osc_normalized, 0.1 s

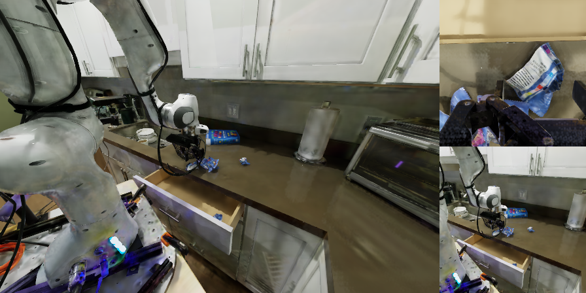R 389 123 37, -1 1 -100, -24 97 1, 78. Camera 50 -421 448, 63 63 -45, 71 -70 1

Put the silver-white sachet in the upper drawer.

[-0.007, 0.005, -0.033, 0.000, 0.000, 0.000, -0.76]
